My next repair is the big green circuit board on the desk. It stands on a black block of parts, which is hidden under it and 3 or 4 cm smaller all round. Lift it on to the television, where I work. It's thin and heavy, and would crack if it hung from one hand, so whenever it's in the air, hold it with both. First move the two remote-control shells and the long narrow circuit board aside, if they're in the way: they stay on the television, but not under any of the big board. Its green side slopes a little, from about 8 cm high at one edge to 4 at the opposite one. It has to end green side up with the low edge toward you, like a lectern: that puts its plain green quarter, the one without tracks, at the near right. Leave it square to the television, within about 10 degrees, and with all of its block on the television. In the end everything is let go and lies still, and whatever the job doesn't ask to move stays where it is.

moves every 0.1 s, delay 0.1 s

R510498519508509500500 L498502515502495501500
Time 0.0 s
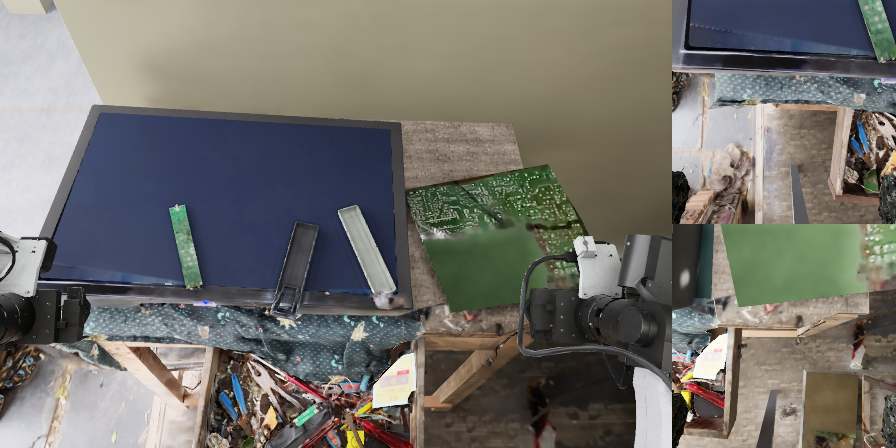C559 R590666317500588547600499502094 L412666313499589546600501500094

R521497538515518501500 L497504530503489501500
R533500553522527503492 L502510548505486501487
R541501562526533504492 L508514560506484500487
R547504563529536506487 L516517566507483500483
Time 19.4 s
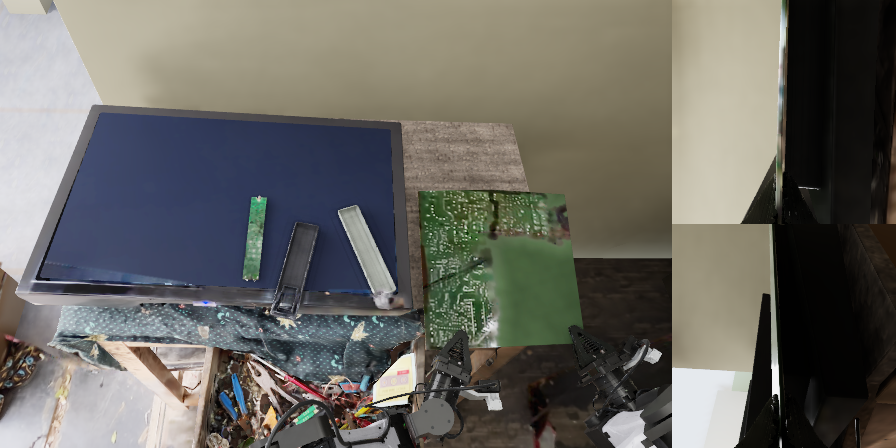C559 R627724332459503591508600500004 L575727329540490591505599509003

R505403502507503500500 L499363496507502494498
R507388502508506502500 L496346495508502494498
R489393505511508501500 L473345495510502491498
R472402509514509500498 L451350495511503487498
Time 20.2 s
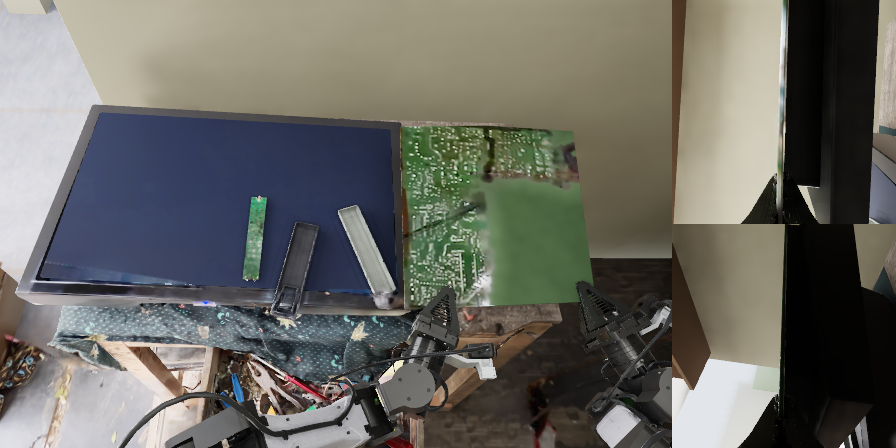C559 R605679335459492591505599511003 L553681332539488591504599511002

R427466516515517496498 L401441499514508483498
R428458513518517498498 L403442497514509484498
R429453511519516501498 L405442494516509485498
R429448510520516505498 L407442493517510487498
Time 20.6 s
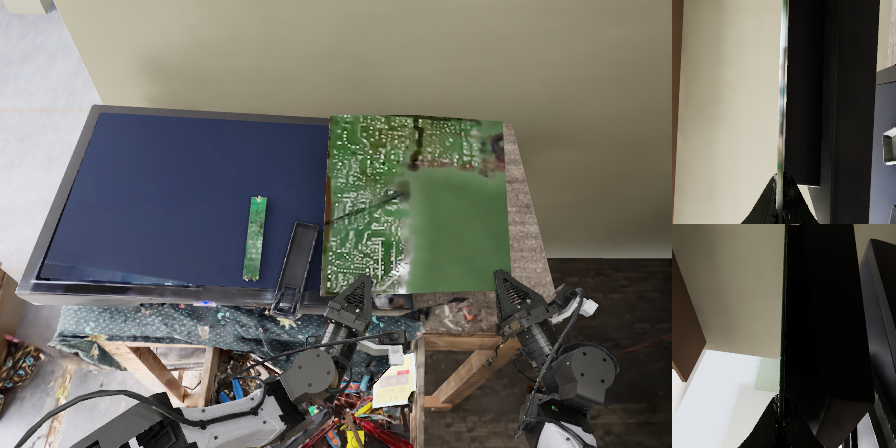C559 R571679338459491591504599511003 L519681336539489592503599511002

R427448509519514507498 L410442491519511488498
R425446510519512509498 L411440489521512490498
R420447515517509509498 L411439489523512492498
R415447516516506509498 L411435487526512495498
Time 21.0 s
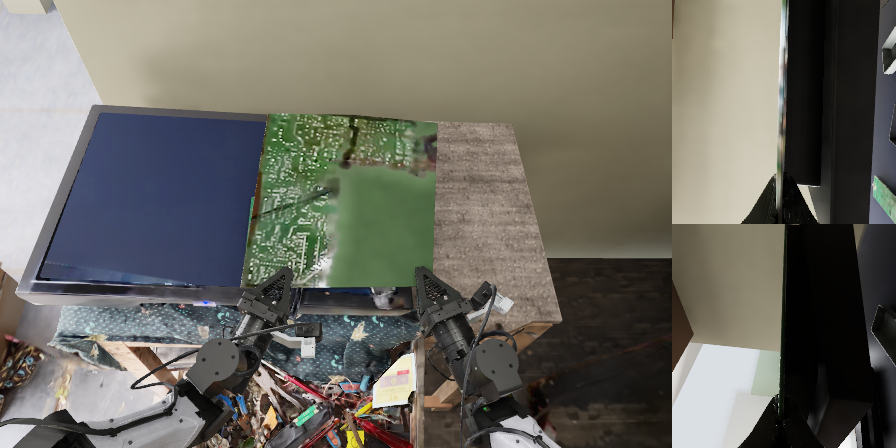C559 R544681340461494592504600508003 L492682338541491591503600509003

R412448515516505509498 L413434485528512498498
R411451514515504509498 L416435483529512502498
R409454514513503508498 L416440484528511505498
R408458514512503508498 L418445485527510509498
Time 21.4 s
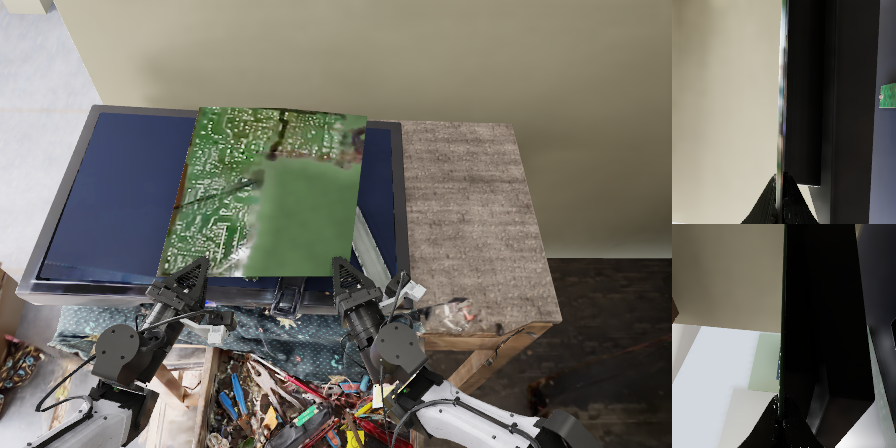C559 R506681343460496591504600507003 L453683343542492591504600507003

R408460514510502507498 L417450487524509510498
R408461515509502506498 L417454491522507512498
R409462515509503507498 L416460498521506513498
R409463514510502508498 L414466502519504514498
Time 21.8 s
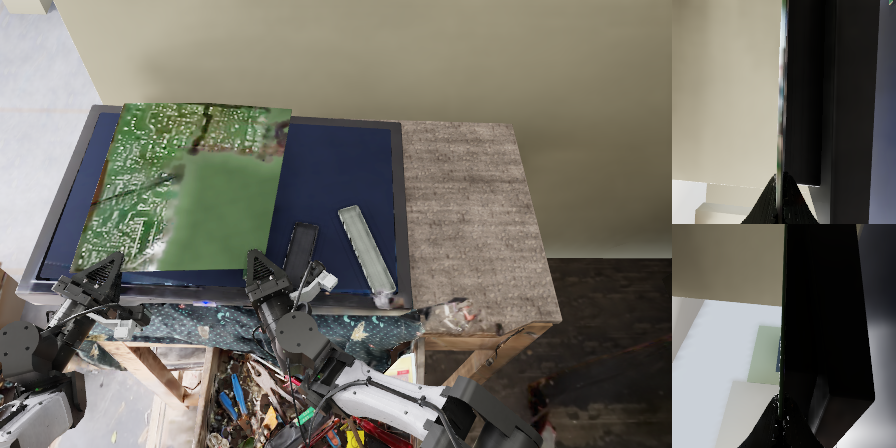C559 R475681345457496590505600506003 L423683344540492591504600507003

R429486511509502509498 L431495503515502512498
R449507507509501510498 L448524503509500509498
R476524504506501508498 L475537501505500509498
R488529503505501507498 L489536500503499511498
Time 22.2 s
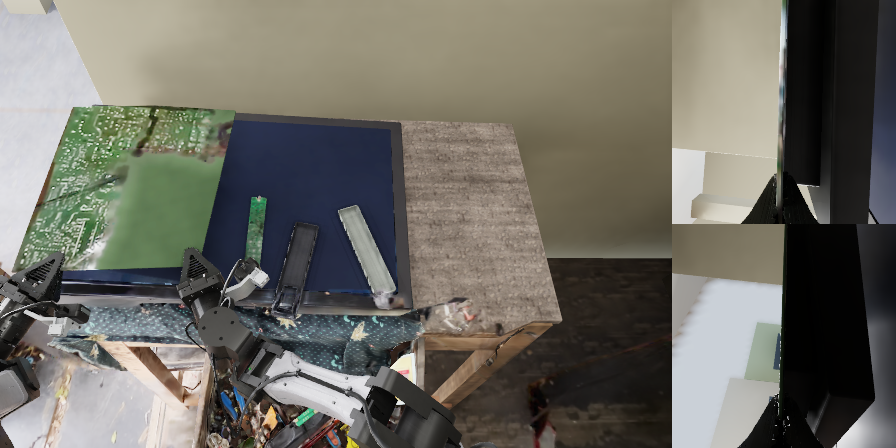C559 R447691349456498590507600505003 L395693347539493592506600505002

R496516501506501505498 L496517498503500509498
R497515501504501502498 L498518497499500504499
R498514500503501499498 L499518497497500501498
R498515500502501497498 L499518497496500500498
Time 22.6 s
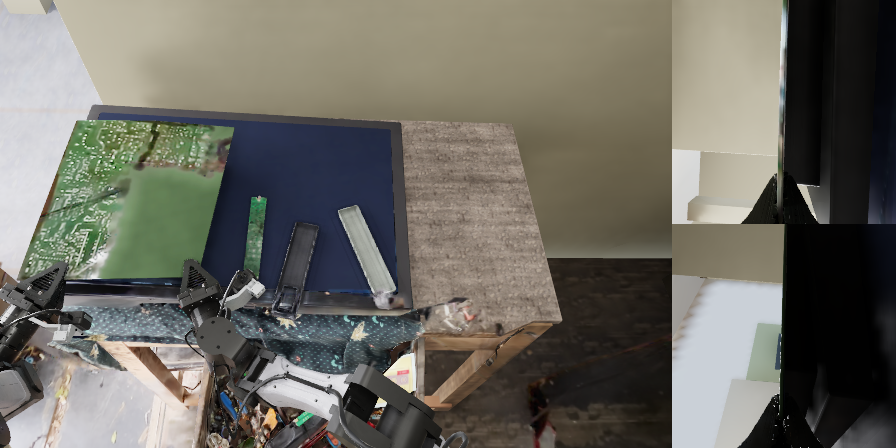C559 R446699349456497590504600505003 L393700347539494592502600505002

R498512500501501497540 L499515496496499499540
R498509500501501497540 L499513496496499500540
R499507500501501498530 L500510496496500499530
R499505500502501498505 L500507496496500498506
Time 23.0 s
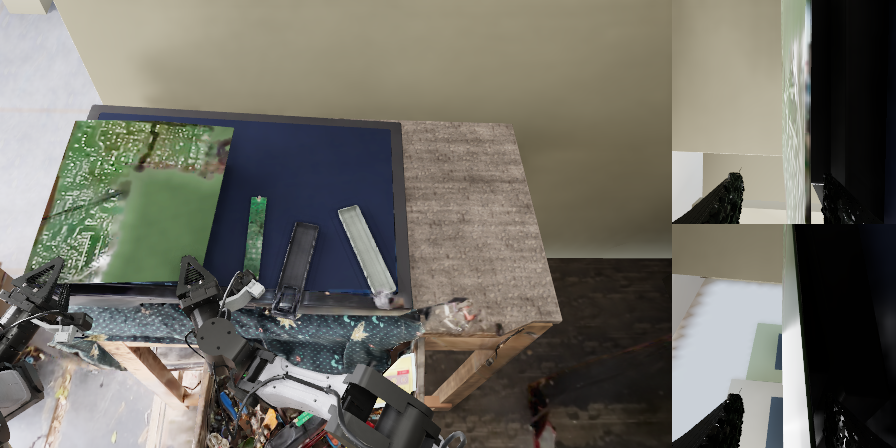C559 R446700349456497590504600505042 L393701347539495592499600506042

R498505500 L501506496496500497500
R498505500 L500506496496500497500
R499505500 L500505496496500497500
R499505501 L501505496496500497500
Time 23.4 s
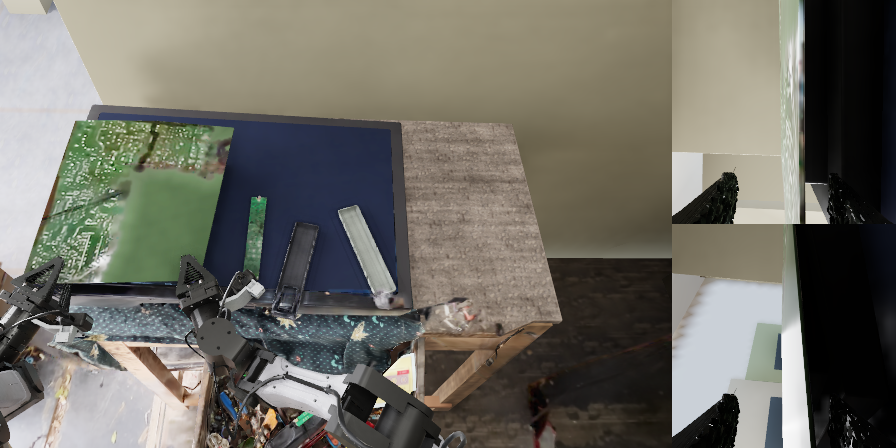C559 R446700349456497590505600506045 L393701347539495592499600506046

R499505500 L501505496496500497500
R499505500 L501504496497500497500
R498506501 L501503496497500498500
R498508500 L501502496
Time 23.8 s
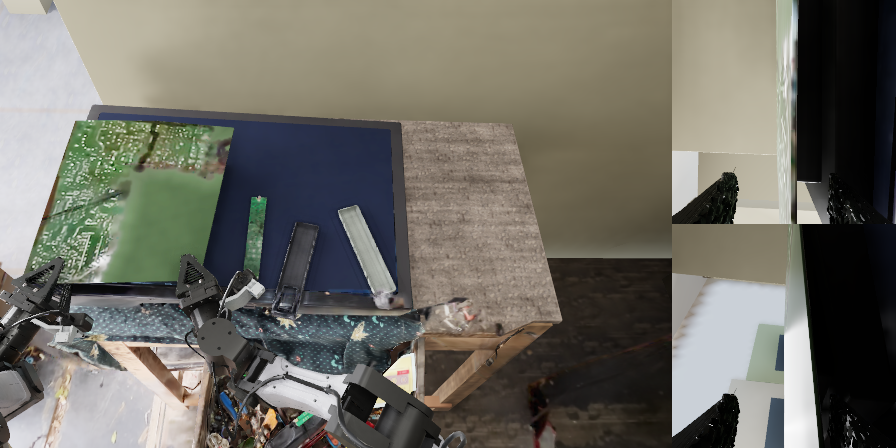C559 R446699349457496590505600507045 L393702347539496592500600504046

R498508500 L501501497
R499505500 L501498498
L501497499
L501498500
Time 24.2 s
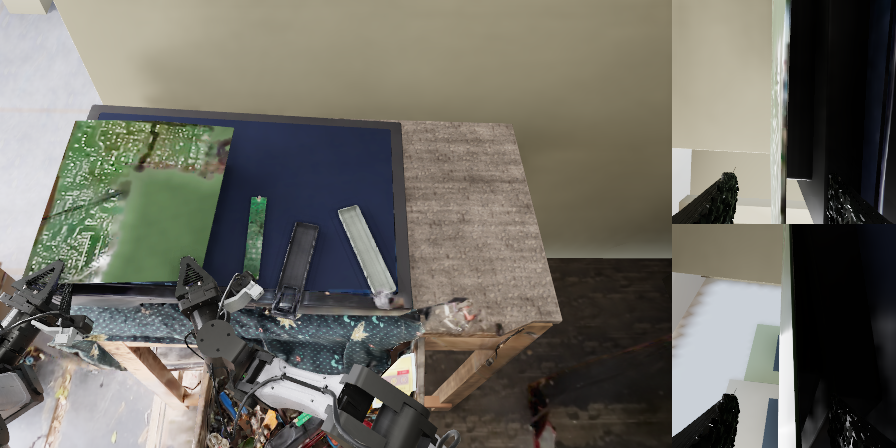C559 R445701349457496590506600507045 L393703346539498592502600501046

hold
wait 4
R496501495 L492500498500498500500
R493501490499498500500 L484500495500496500500
R484501479499496500500 L465500488500491500500
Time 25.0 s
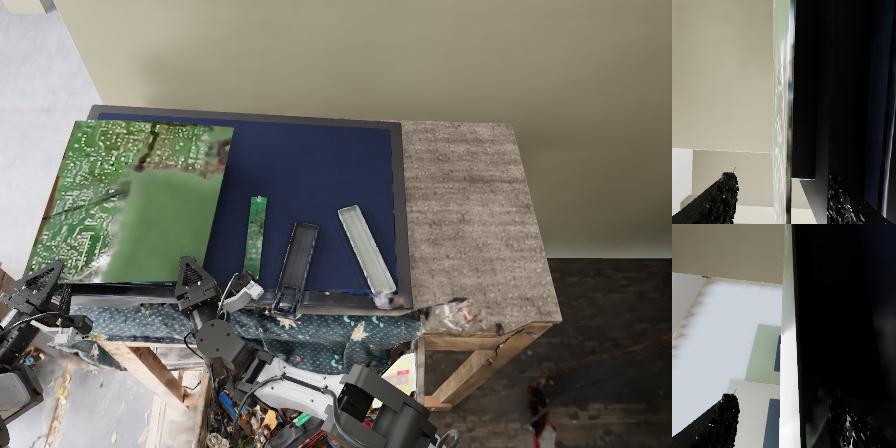C559 R445700349457496590506600508045 L392703346538498593502600502046

R477502469499493500500 L451500483500487500500
R472502461499492499500 L443500476500484500500
R471503458499491499500 L442501473500483499500
R476501464499492499500 L451499475499486499500
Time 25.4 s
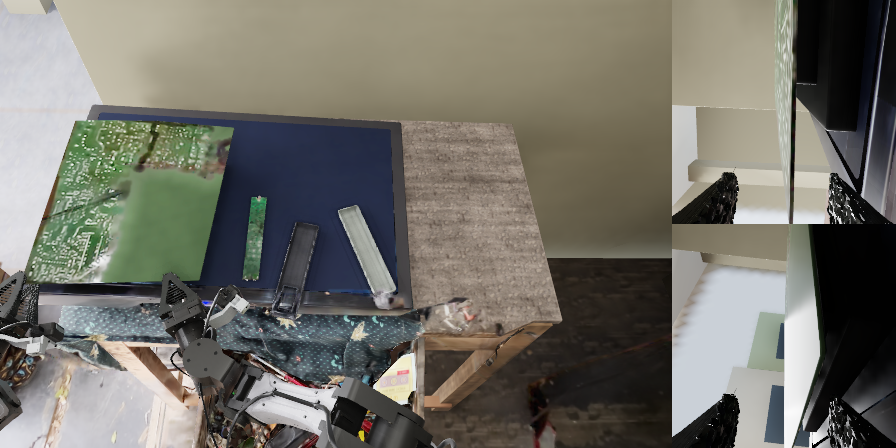C559 R438700339451495587505600508045 L376703339522498597501600502046

R482498472499494498500 L461498478499488498500
R490490483499496499500 L476489485500493499500
R494482489 L485480490501496501500
R498482496 L493483496
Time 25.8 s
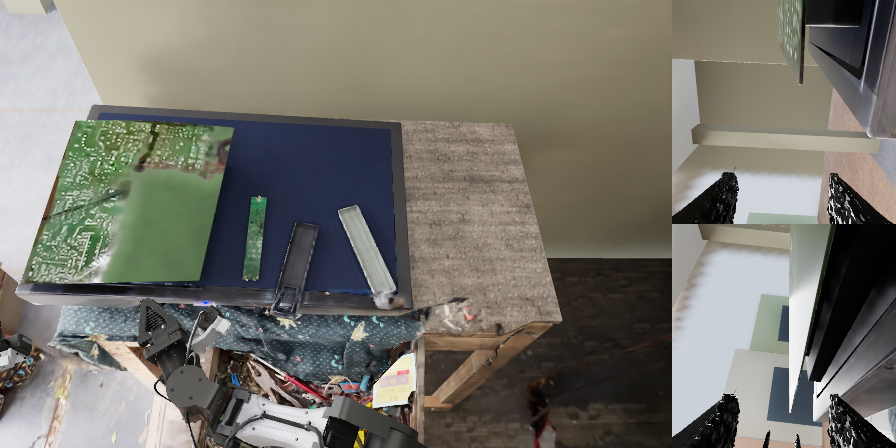C559 R432700329445496583505600508045 L363701332509498600501600502046

R500482499 L496489499
R501482499 L497497501
R501482499 L497500501
R501482499 L497499501
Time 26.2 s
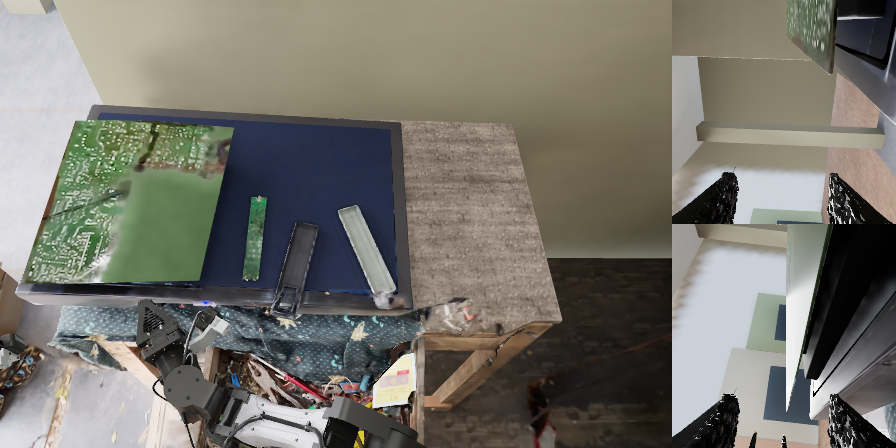C559 R431701328445497583506600508045 L363698331508497600500600503046

R501481499 L497498501
R501480499 L498498501
R501483499501500503500 L498498501
R500491499
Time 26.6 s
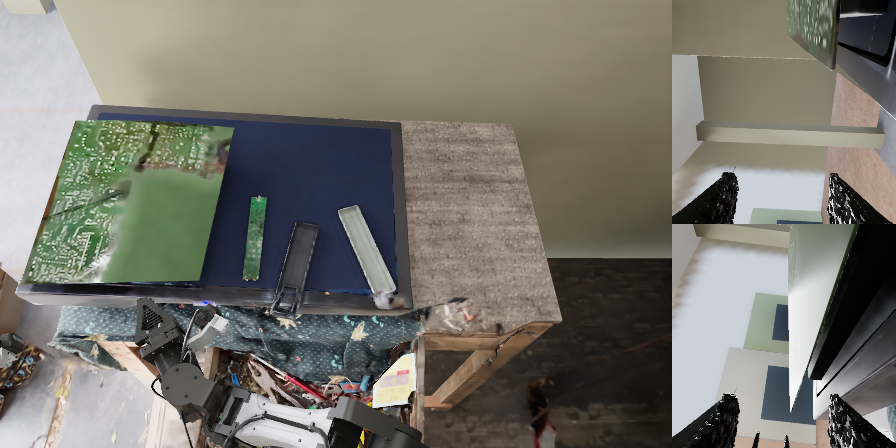C559 R431697328445497583507599508045 L362698331508497600500600503046

hold
R500505500
R500505499
R500505499
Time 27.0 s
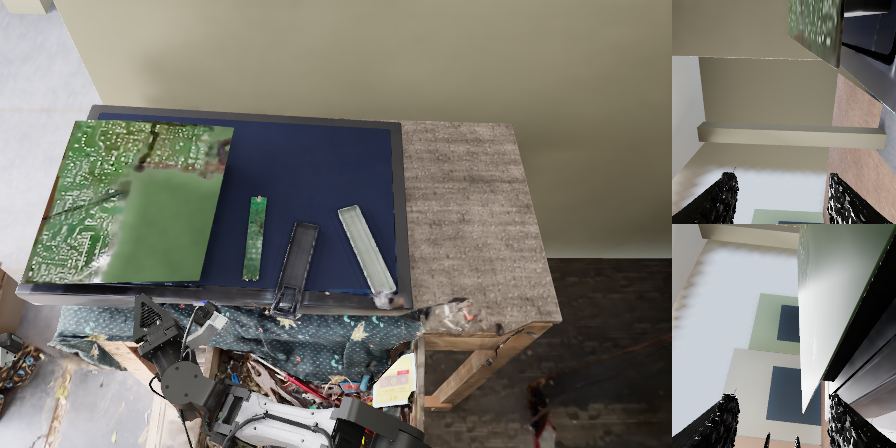C559 R431695328445496583505600508045 L362697331508497600500600503046

R500505500
R500505500
R500505500
R501504500
R500504500
R500504500
R500504500
R501504500
R500504500
R500504500
R500504500
R500504500
R500504500
R500505500
R500505500
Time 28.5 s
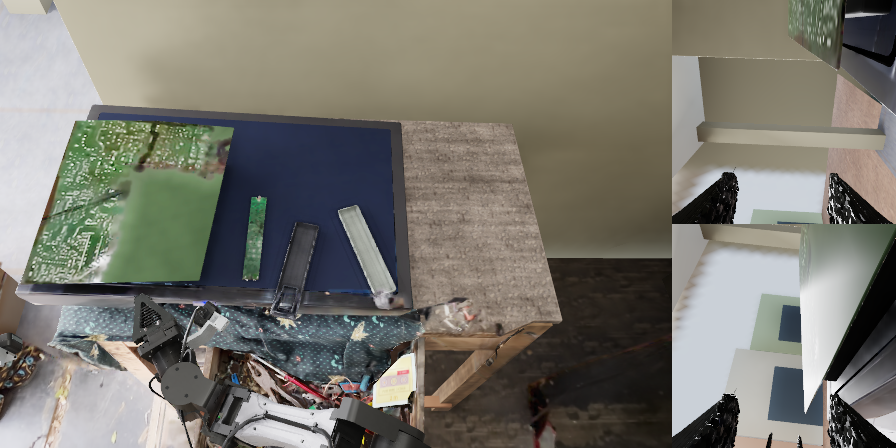C559 R431694328445496583504600508045 L362697331508497600501600503046

R500505500
R500505500
R500505500
R500505500
R500505500
R500504500
R500503500
R500503500
R500502500
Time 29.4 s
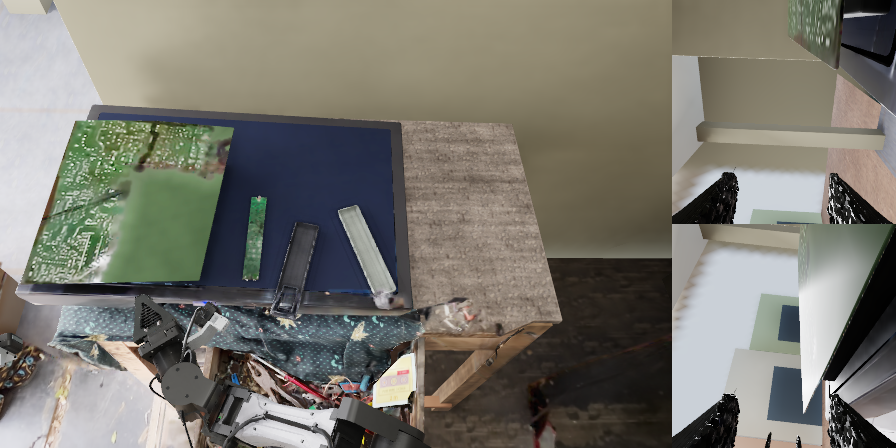C559 R432695328445496583505600508045 L362697331508497600501600503046

hold
hold
hold
hold
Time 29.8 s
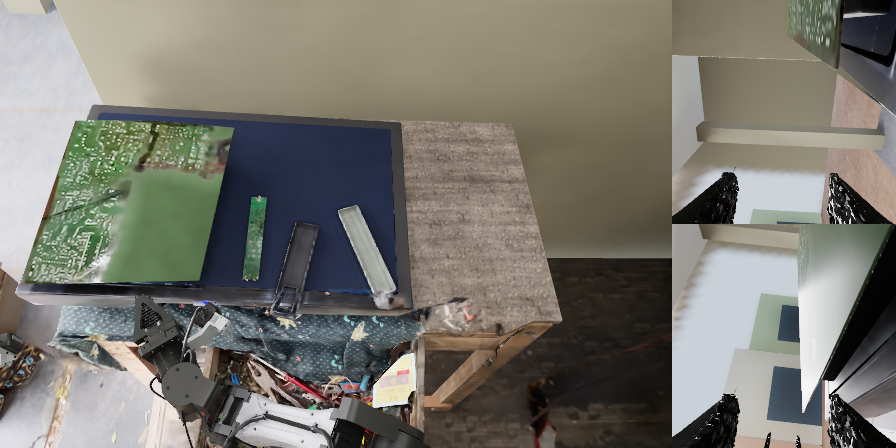C559 R432695328445496583505600508045 L362697331508497600501600503046

done
